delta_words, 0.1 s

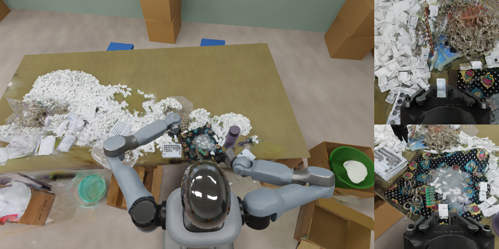R 151 1260 501, -41 74 52, 79 0 62, 18. L -112 1258 633, -3 99 15, 96 -1 28, 17. Camera 1325, -2 86 50, 100 2 0

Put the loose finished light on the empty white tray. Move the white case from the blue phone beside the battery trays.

R right 27 up 1 away 2 tipaway 0 close 7 L left 1 up 1 near 6 cw 4 close 6
